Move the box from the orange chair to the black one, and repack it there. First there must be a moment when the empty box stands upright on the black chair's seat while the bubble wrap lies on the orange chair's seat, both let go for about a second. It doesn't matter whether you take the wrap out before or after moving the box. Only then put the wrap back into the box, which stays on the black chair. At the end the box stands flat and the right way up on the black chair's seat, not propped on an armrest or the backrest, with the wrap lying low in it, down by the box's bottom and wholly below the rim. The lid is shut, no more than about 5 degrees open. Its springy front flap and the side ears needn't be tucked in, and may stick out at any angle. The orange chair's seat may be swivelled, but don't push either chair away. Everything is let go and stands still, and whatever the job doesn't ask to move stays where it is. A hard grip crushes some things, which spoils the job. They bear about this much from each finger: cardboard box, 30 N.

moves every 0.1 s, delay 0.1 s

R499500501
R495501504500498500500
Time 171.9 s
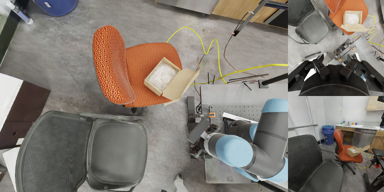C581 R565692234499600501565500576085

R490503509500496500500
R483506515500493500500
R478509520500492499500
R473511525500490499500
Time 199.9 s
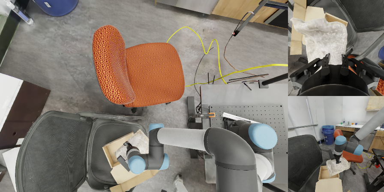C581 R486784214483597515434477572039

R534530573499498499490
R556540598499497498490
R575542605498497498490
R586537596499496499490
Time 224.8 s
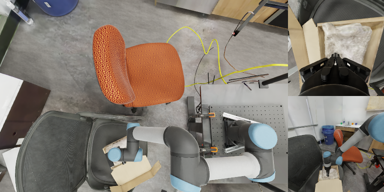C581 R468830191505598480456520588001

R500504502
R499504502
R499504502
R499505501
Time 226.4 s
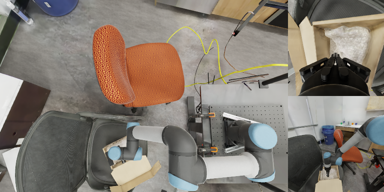C581 R467834192505598480456520587001

R500505502
R499504501
R500505501
R499505501
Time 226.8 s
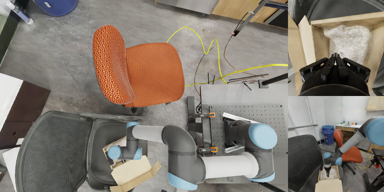C581 R467835192505598479456521587001

R500505501
R500504502
R500504502
R500505502
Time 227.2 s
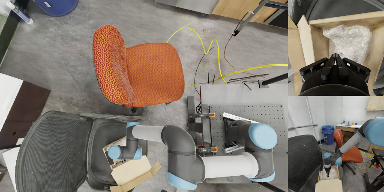C581 R467836192505598479456521587001

R500505501
R500505501
R500505501
R500504501
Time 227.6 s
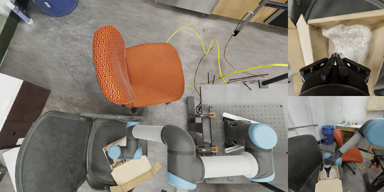C581 R467837193505598479456521587001

R500504501
R499504501
R500505501
R500504501
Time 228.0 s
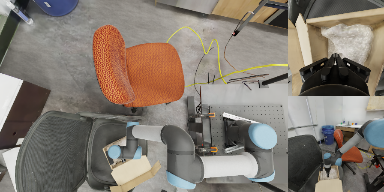C581 R467838193505598479456521587001

R500504501
R500505501
R500505501
R500505502
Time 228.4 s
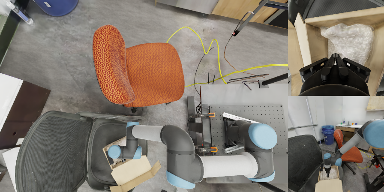C581 R467839193505598479456521587001

R500505502
R500505501
R500505501
R499504501
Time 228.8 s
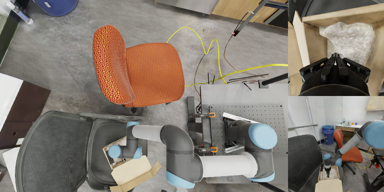C581 R467840193505598479456521587001

R499505501
R500504500
R500505500
R500504500
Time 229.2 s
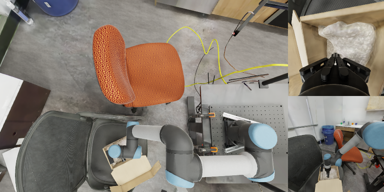C581 R467841193505598479456521587001

R500505501
R501505500
R500505500
R500505500
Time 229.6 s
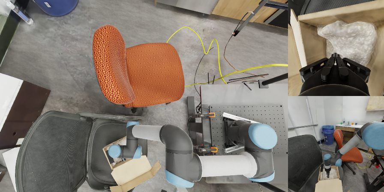C581 R466842193505598479456521587001

R500505500
R501505500
R500505500
R500505500
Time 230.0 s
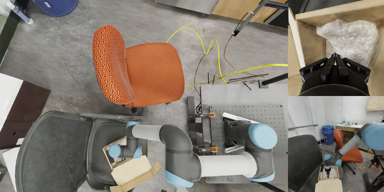C581 R466843193505598479456521587001

R500505500
R501505500
R501504500
R501503500
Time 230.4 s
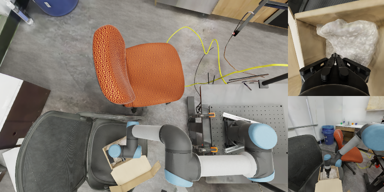C581 R466844193505598479456521587001

R501503500
R501503500
R501503500
R501503500
R501503500
R501503500
R503490500501500500499
R504477500502500501499
R505456499505501502514
R504444498506501502500
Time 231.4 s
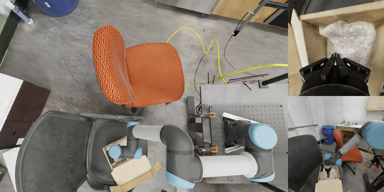C581 R467839193505598480456520588001

R509438488510501504510
R513441479512500506500
R519447467516500508507
R520450462517500508510
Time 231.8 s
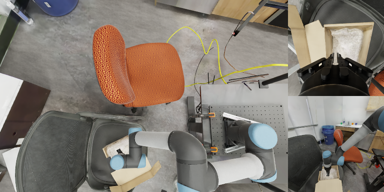C581 R471819189499600493456506590012

R521454459517501508521
R521454459517501509511
R517462467514501507516
R514468473511500506506
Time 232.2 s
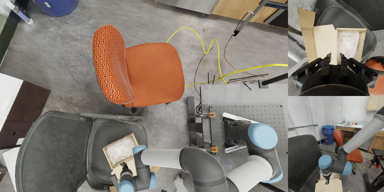C581 R479804175489598514457483589032

R507483486505500503506
R503490492
R500497498
R500497499
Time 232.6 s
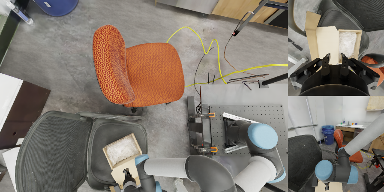C581 R482798171486597521458475587038

R500497499
R499497498
R500498499
hold
hold
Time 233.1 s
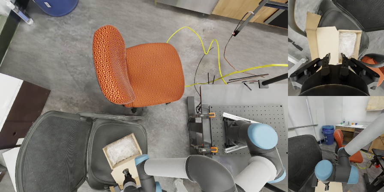C581 R482798170485597521458475587038

hold
hold
R502505495502500500500
R508519483508502500500
R518539466517503501500
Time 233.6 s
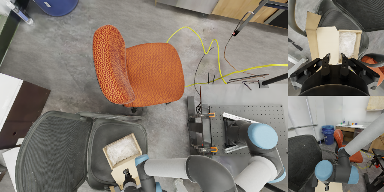C581 R482798169485596522459474587038

R529555452524504504500
R538562443528502509500
R543560441527500513500
R543554444525498515500
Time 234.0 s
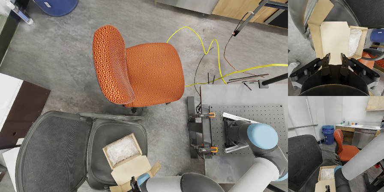C581 R492815153479585549465447577038

R538543454520497514500
R527530469513497511500
R514516487506498505500
R505508498
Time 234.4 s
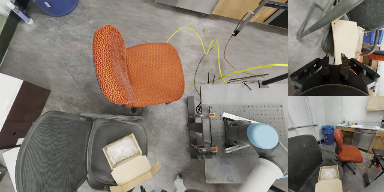C581 R504828137465568565474426562038

R502505501
R501504501
R501504502
R501503502
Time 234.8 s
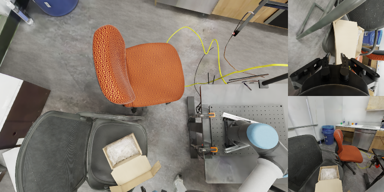C581 R505829137464567565474426562038

R501502501
hold
hold
hold
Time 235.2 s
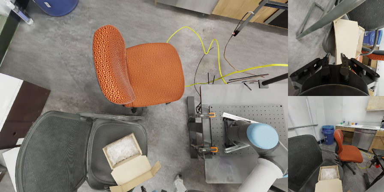C581 R505829137464567565474426562038

hold
R498504504501500501496
R495508509502500501500
R494511512503500501500
R494509510
R495509509502500501500
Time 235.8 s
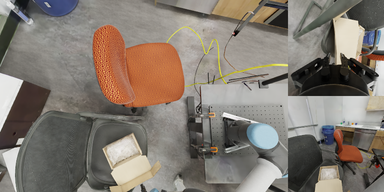C581 R504832140464565567474424560034

R494508509
R494508510
R494507509501501500500
R495507508
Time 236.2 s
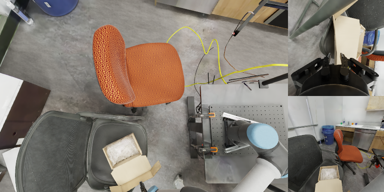C581 R502835143463564568475423559034

R495506507
R496505507
R496505506501500501500
R497504506
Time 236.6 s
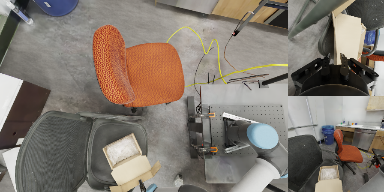C581 R500837145464563569475422558034

R497504505
R497503505
R498504505
R498503504
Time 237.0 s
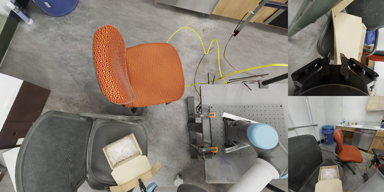C581 R500839147463562569476422557034

R498503504
R498502504
R498502504
R498502503
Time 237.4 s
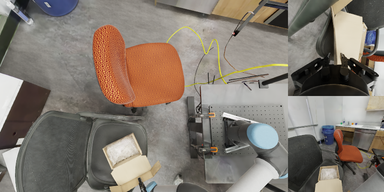C581 R499840148463562569476422557034

R499502503
R499502503
R498502503
R498502503
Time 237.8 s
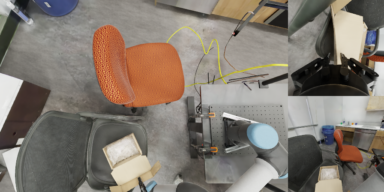C581 R499840148463562569476422557034

R498502503
R499501502
R499501503
R499501502
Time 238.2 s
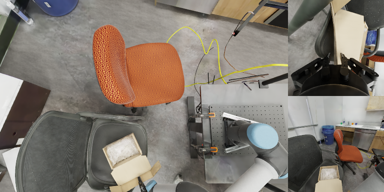C581 R498841149463562569476422557034

R498501503
R499502503
R499501502
hold
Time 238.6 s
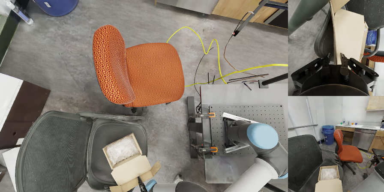C581 R498841150463562569476422557034

R499500501500500500470
R499500501500500500470
R499500501500500500471
R500500501500500500486
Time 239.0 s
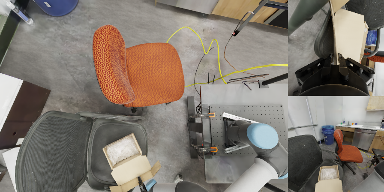C581 R498842150463562569476422557012

hold
hold
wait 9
R501492498495500498495
R503484495490499495514
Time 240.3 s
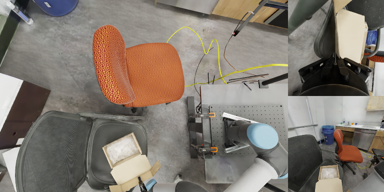C581 R498842150463563569475422558005

R503477494486499493500
R502475493485499493500
R500474495485500494493
R500473495485500494486
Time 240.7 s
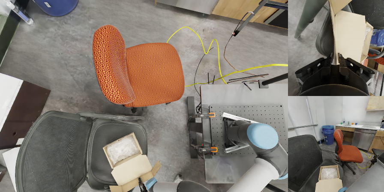C581 R500835149469575558469434569019

R499473496485499494486
R500473497485499493500
R499473499485499494500
R498472500485500494500
